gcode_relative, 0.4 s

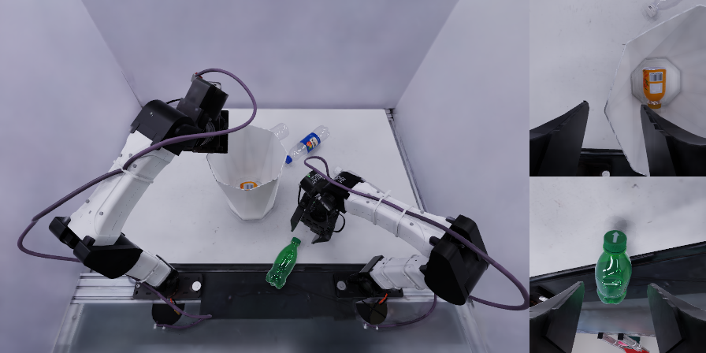R 137 -111 105, 1 17 -99, -47 -87 -15, 68. L 305 154 330, 67 4 -74, -1 -100 -7, 57. Camera -111 9 854, 51 0 -86, 0 -100 0

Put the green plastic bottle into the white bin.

T1 G91 G1 X1.3 Y-0.3 Z0.7 A0.0 B-0.4 C-0.1 S67.4
T2 G91 G1 X3.2 Y55.5 Z-0.5 A0.0 B-2.0 C3.3 S57.2
